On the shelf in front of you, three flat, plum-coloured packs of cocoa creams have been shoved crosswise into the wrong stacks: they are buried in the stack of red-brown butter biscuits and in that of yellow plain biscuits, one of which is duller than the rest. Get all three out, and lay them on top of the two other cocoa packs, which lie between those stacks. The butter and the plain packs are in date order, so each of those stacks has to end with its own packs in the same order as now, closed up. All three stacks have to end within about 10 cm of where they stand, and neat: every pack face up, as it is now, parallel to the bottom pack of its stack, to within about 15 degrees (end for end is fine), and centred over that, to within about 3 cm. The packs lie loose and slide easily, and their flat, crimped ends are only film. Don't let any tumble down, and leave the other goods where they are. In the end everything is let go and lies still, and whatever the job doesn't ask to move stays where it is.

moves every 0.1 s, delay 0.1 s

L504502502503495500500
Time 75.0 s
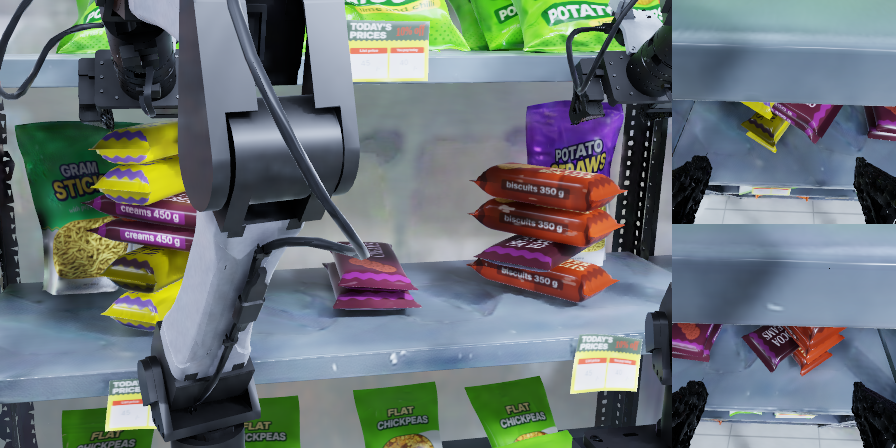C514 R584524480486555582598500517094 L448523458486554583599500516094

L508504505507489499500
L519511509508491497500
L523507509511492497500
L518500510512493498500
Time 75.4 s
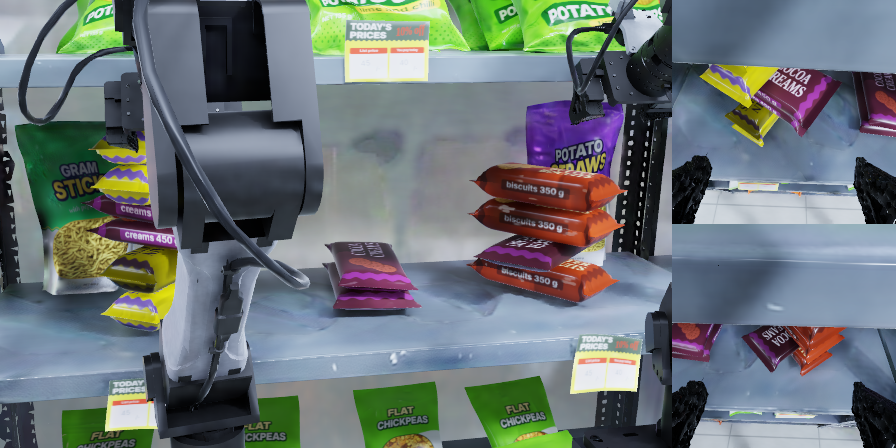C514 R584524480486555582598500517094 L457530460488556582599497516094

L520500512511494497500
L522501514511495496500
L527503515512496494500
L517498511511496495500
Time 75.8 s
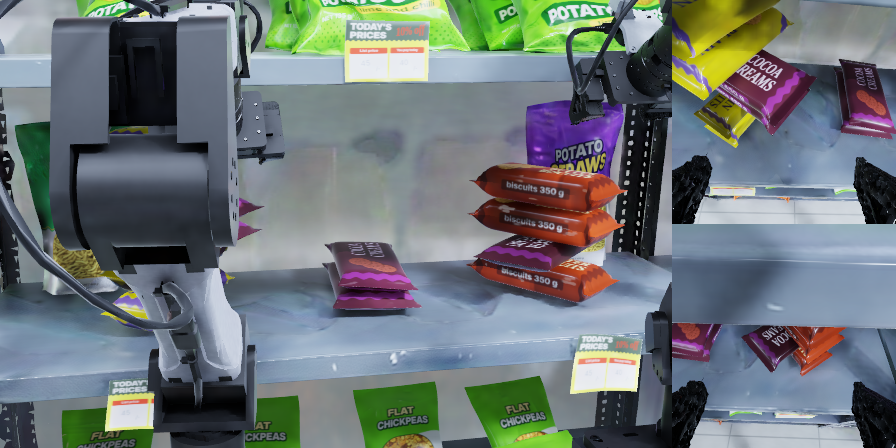C514 R584524480486555582598500517094 L467535462491554584599494514094

L515498512510495494500
L517499514510495494500
L528507517508498493500
L522507515507498493500
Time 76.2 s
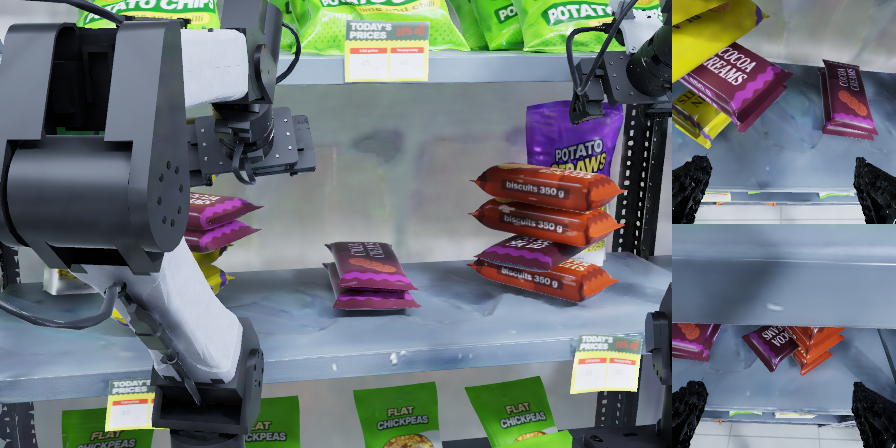C514 R584524480486555582598500517094 L477540464496551586599489511094

L522504516508497492500
L526504517508497491500
L534506517509498489500
L526501515509497490500
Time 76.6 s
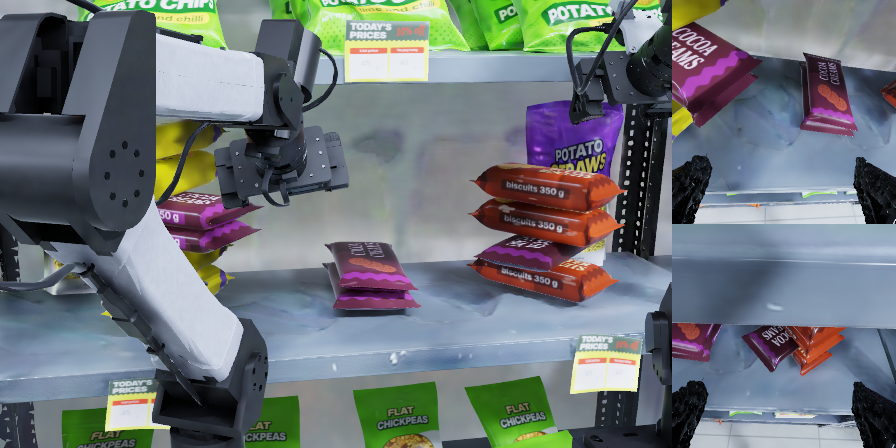C514 R584524480486555582598500517094 L487545467502550587598482508094

L525502516508496489500
L528501518508496488500
L534502519508496487500
L528502516507497489500
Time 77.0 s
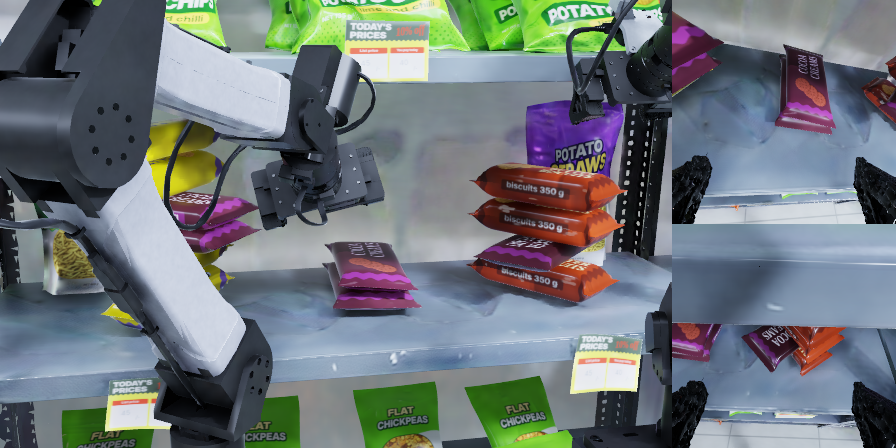C514 R584524480486555582598500517094 L498551471507550587597475507094

L527497518508496487500
L530492521509495485500
L537491524509495484500
L532488520508496486500
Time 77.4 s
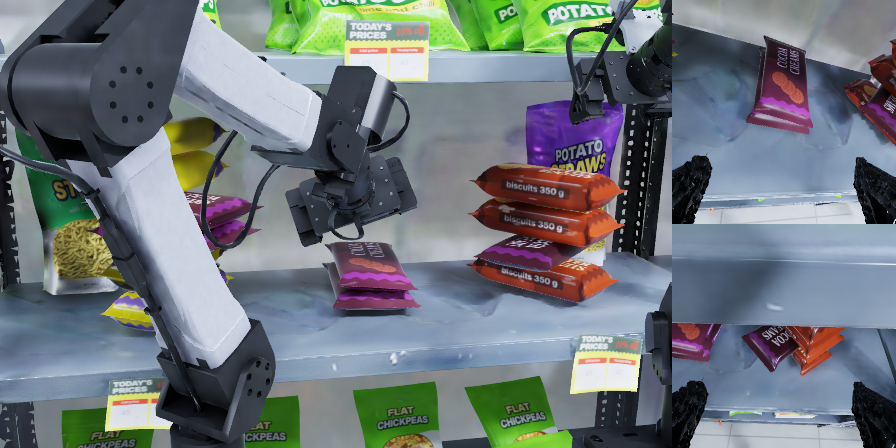C514 R584524480486555582598500517094 L508556474511549587594467507094

R502502502504498500500 L531485522509495484500
R503503505508496499500 L533483524510495483500
R503503507512493499500 L539489526508495482500
R500492507515492499500 L533489522507496485500
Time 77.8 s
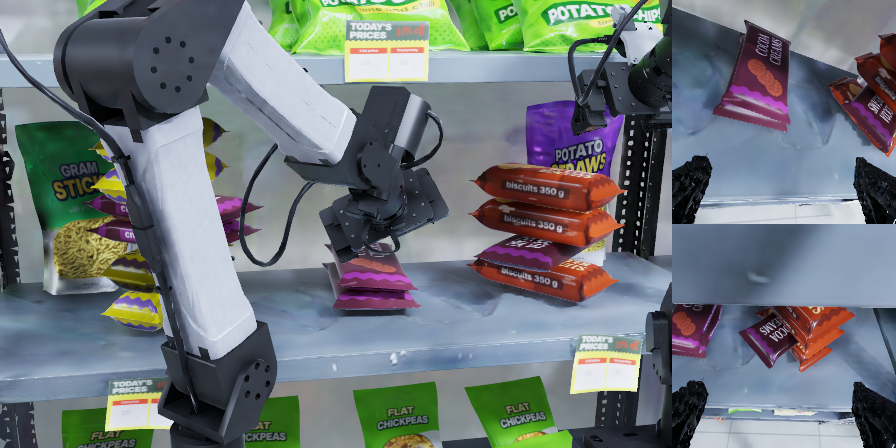C514 R586530481486557581599500517094 L519561478515548587590458508094

R502493510516492498500 L532489523507496483500
R505500513516493498500 L534489524508495482500
R510510514515493498500 L540494525507496481500
R507504512513494499500 L532492520506496485500
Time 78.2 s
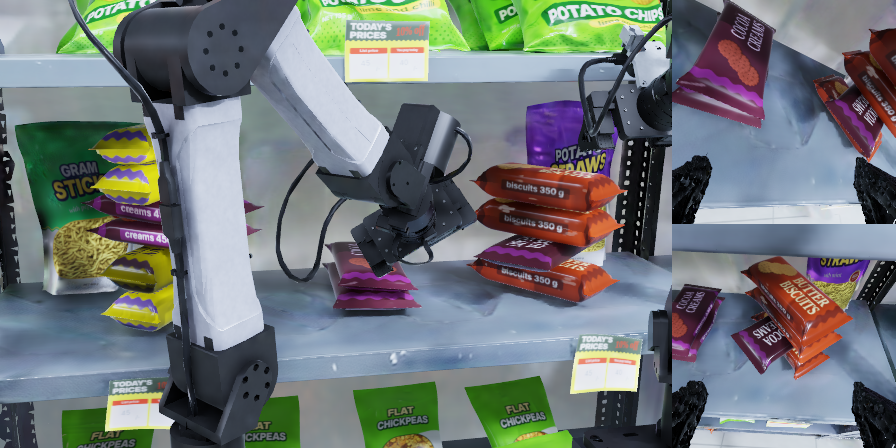C514 R590536483484551585598499519094 L529565482518546587585448509094

R507503514513493499500 L531490520506496484500
R507506518512492499500 L532490522506495483500
R511519521510493500500 L538495524506496482500
R508515518508493500500 L532497520505496485500
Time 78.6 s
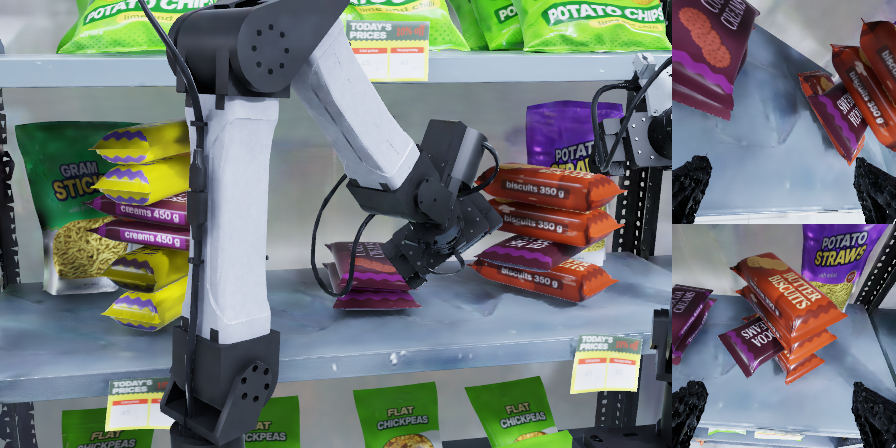C514 R594543486483546587598498520094 L539569487522544587579439511094

R509514519510493500500 L530496519505496484500
R510512520512492500500 L531494520505496482500
R513516522513492500500 L535496522505495481500
R508509517511493499500 L527494517504496485500
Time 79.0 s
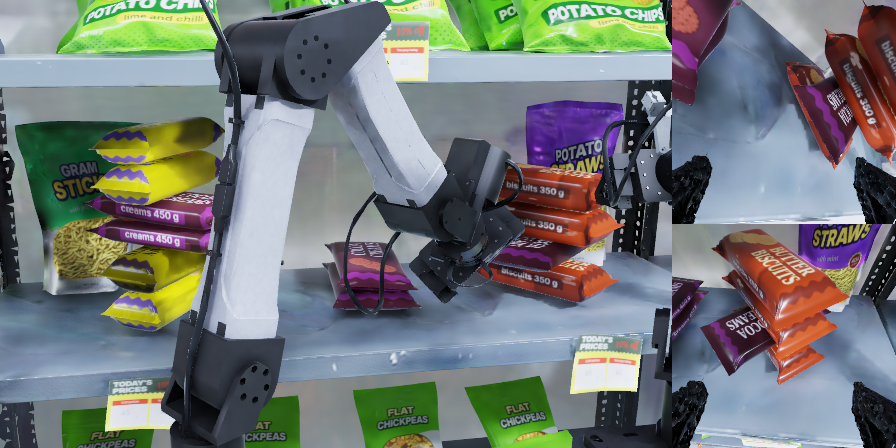C514 R599555491479545587597502522094 L547573491525541587571430512094

R507506518514491499500 L529496517504496482500
R508506521516489499500 L531496520504495479500
R507505517514491500500 L527495518504495482500
R504505515514490502500 L528497515503497480500
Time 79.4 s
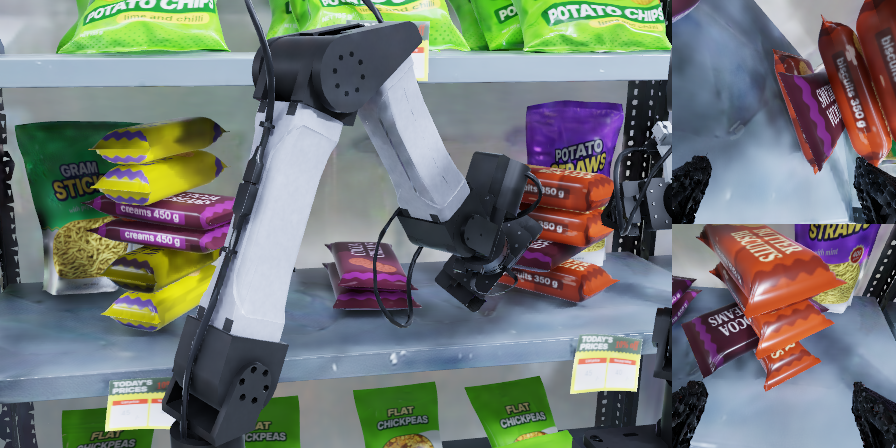C514 R603564496475541588596504526094 L556576494528538588560422515094

R502498516517488503500 L530495514502498477500
R503500518518487504500 L531494519503497474500
R501503515517486505500 L529496518502497473500
R498490517520485503500 L524495516502497474500
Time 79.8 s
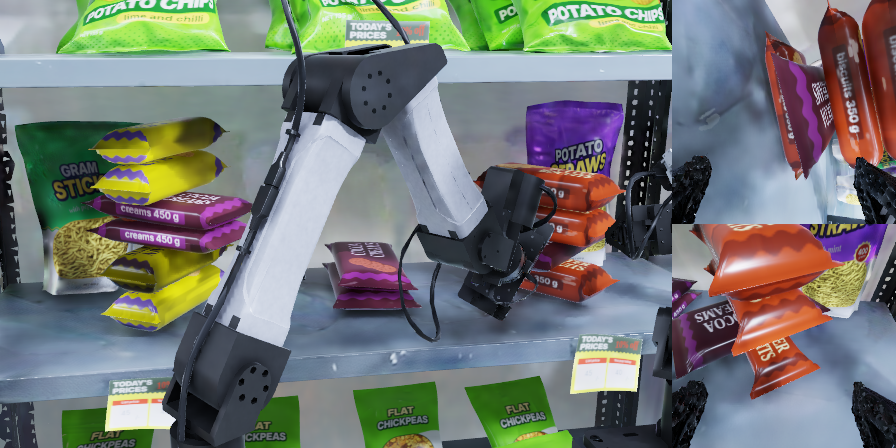C514 R605570501466531589594505534094 L562579498531533589545412518094

R498480519523484501500 L522493514503497474500
R496479517523484501500 L519490512504498474500
R496478515522484501500 L517490511504498475500
R496480510520485501500 L512491509505497477500
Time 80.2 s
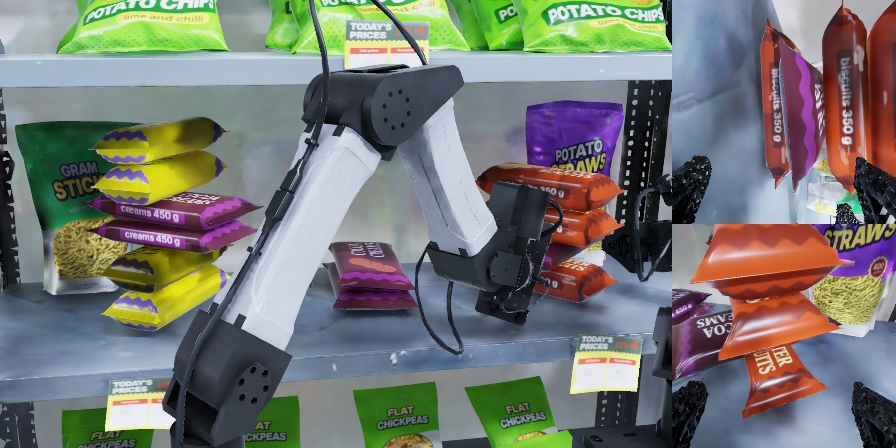C514 R604571506455516588589504545094 L565580501532527591525405519094

R495481507519486501500 L509490509506496478500
R497486503514489501500 L507493506505497483500
R498489501510492501500 L505496504504499488500
R499491499507495500500 L504497503503499492500
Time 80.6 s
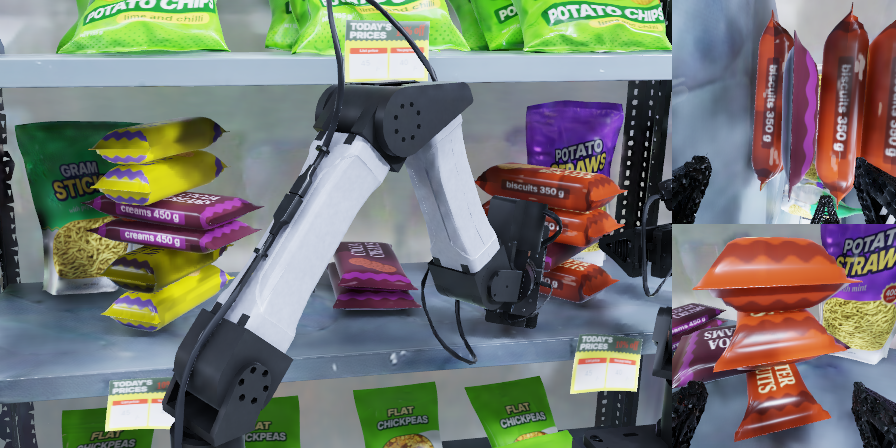C514 R603571508448505585585501552094 L566581502534521592511402518094

R500495500505496501500 L503500502503499494500
R501500501502497501500 L502505501502499496500
R502503501501497502500 L501508501502499497500
R502502501501498501500 L501508500
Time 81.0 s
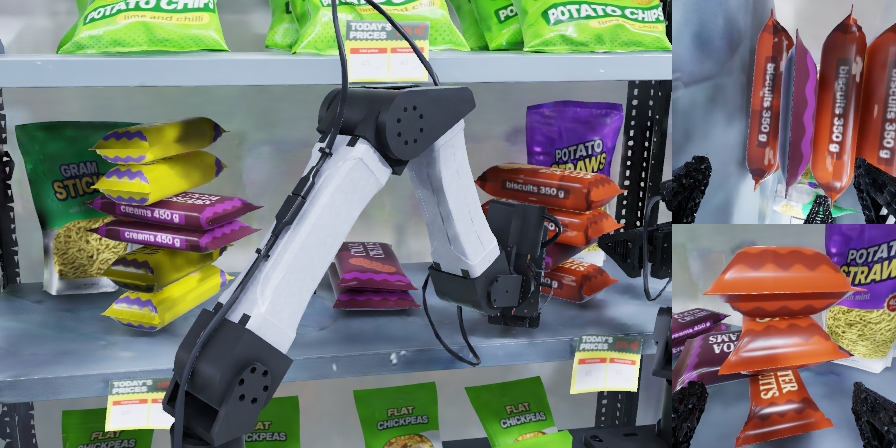C514 R603570508447502585585500553094 L567581502534520592508402518094

R502501501 L501505500
L501503500
R502499500
L500502501
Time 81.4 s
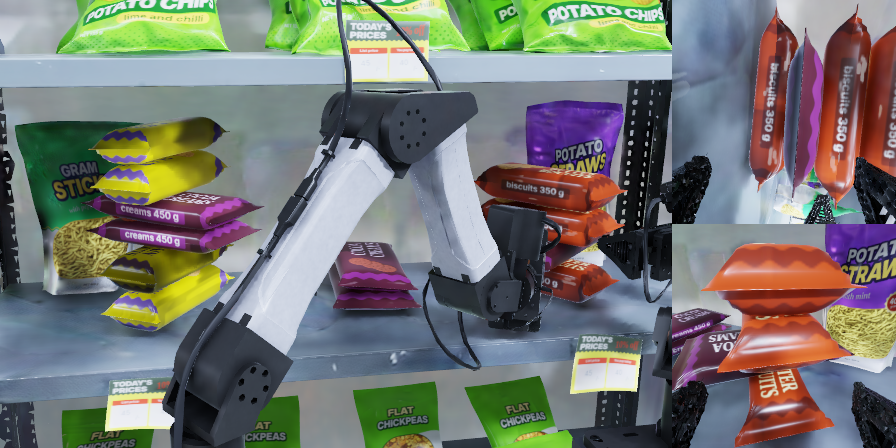C514 R603571508446501584584500554094 L567582502534518592507402517094

L500503501
hold
hold
L500497501
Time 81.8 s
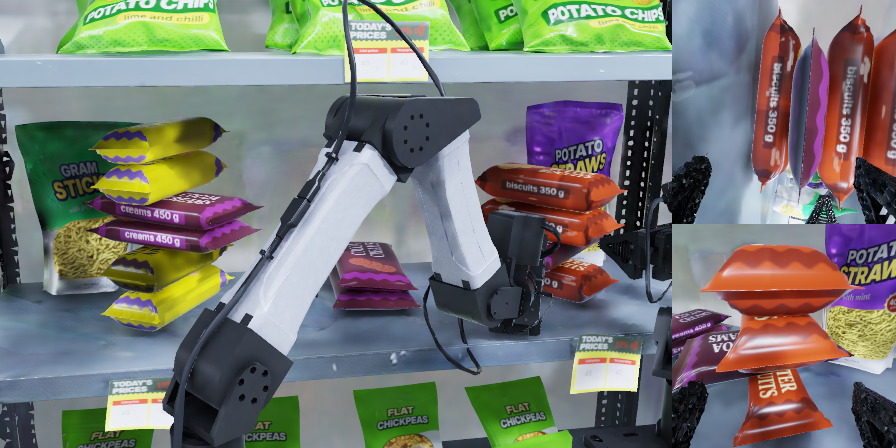C514 R604571508446501584584500554094 L567583502534518592506402516094

L500498501
hold
hold
hold
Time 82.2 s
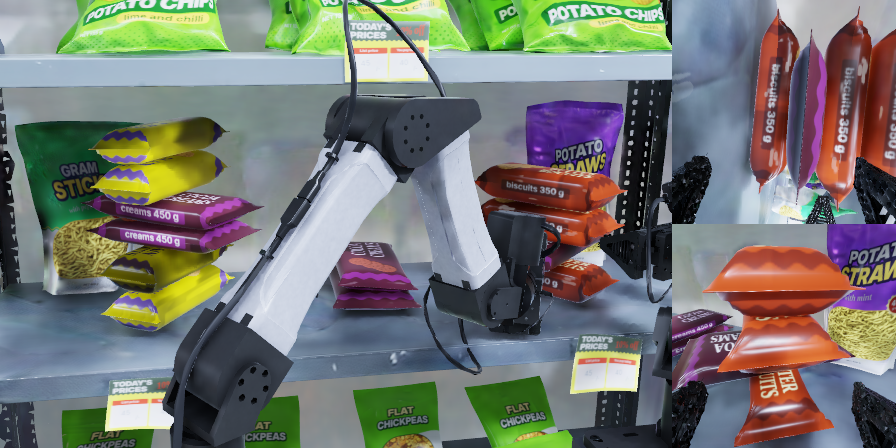C514 R603571508445501583583500555094 L567583502533517593506402516094

R497502508498501501500 L503484503501500499500
R493504516496502502500 L506470506502499498500
R489504521496502502500 L507481509501499499500
R485505522496502502500 L507496510499499502500
R486506520497503502500 L504506514497500503500
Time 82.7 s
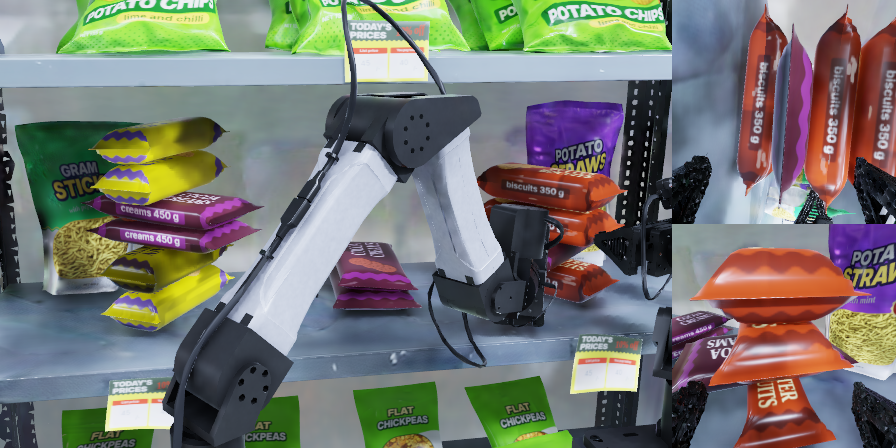C514 R601570511444501583583501556094 L568579504533514593504401514094

R489507518497503501500 L500515519495501504500
R494508517497503501500 L500520521495501506500
R498506518497503501500 L498519524496501507500
R498506516497503501500 L501513523497501507500
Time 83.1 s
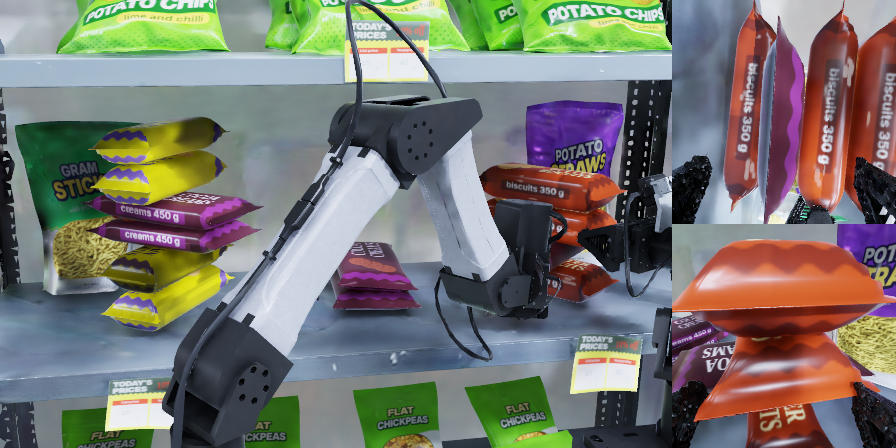C514 R598570516443501582582501557094 L569579510531514594503401513094

R496507514497503501500 L505509520498502506500
R488508511497498501500 L509502516502503504500
R482509510496494501500 L511498514504503502500
R477509512496489501500 L508502511505504502460
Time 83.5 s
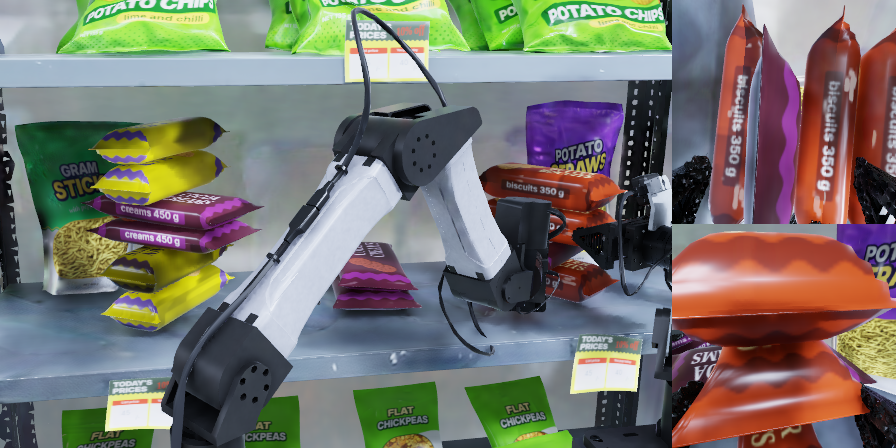C514 R596571520442501581581502558094 L571579515530511595502401511094

R475509513496487501500 L505502508505504502460
R475510512496487501500 L503501505505503502460
R480509510497489501500 L502498505506503501460
R484507509497491501500 L502495505507503500460
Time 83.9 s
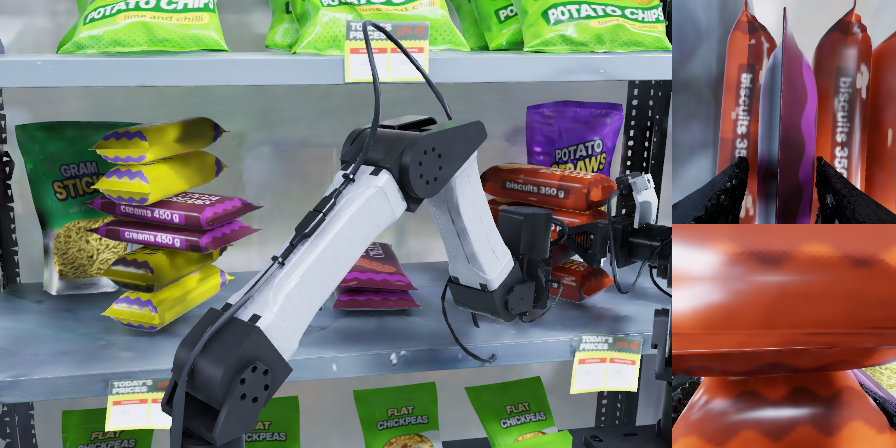C514 R591572524433501575575502567094 L572580516530507595503400507036

R488505509498492500500 L501498504505503500465
R490505505497494501500 L501498504503503500465
R491505503497496501500 L501497504504503500465
R492507501497497501500 L501496504504503499490
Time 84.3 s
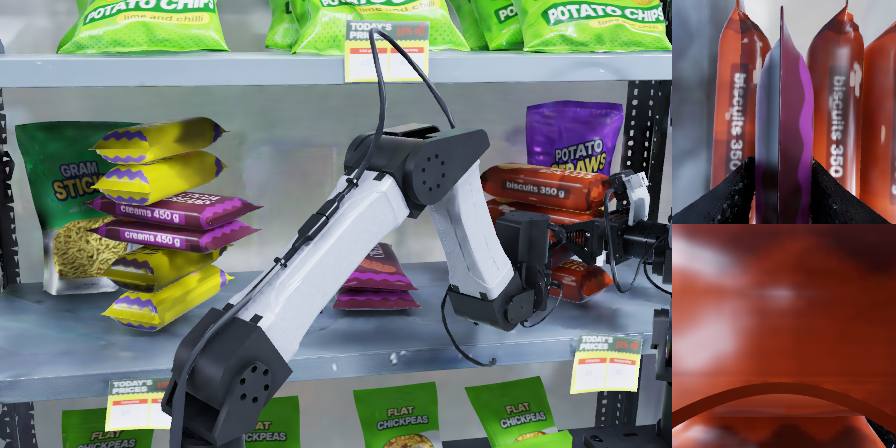C514 R590571527430500571571500570094 L573580516531504595502400504035

R492504501497498501500 L501497504504503499490
R493500502498498500500 L501499503503503499490
R492496501 L500500503503502499490
R493495501499498500500 L500500503502502500490
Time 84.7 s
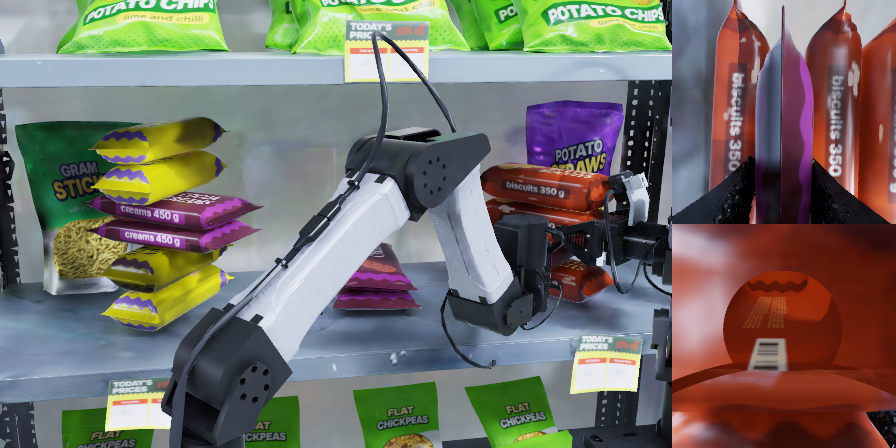C514 R590572527430501571571501570094 L572580516531502595501400502035

R492495501 L501500503
R492494501 L501500504
R492494501 L501500504
R493494501 L501500504
R493494501 L501500503
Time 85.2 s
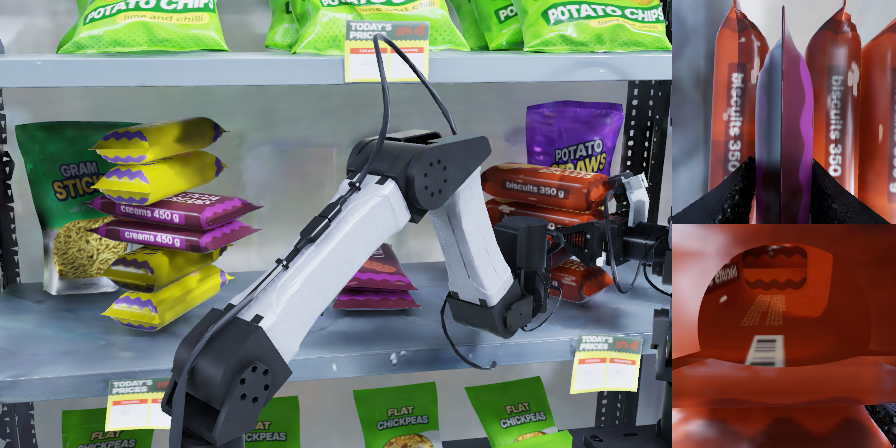C514 R590572527429501571571502571094 L573580517531501595501400500034

R494494501 L500500502
R496494501
R499493500
R500493500
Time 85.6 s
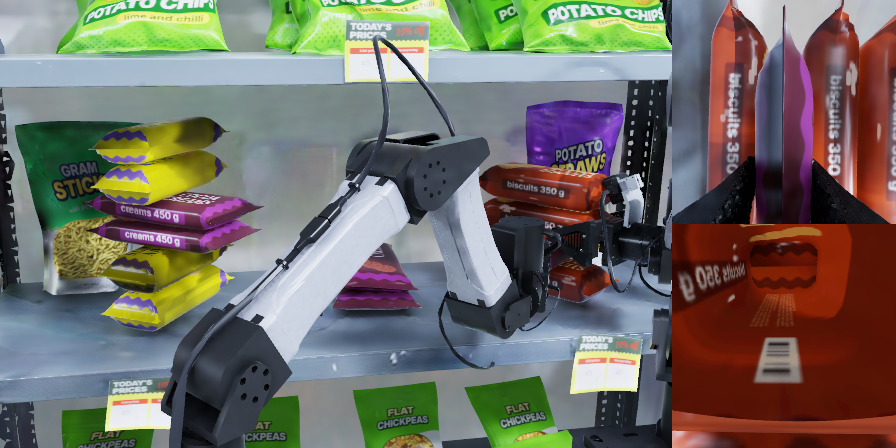C514 R588572527428502570570504572094 L573580517533500595501400500034

R500494500
R500496500
hold
hold
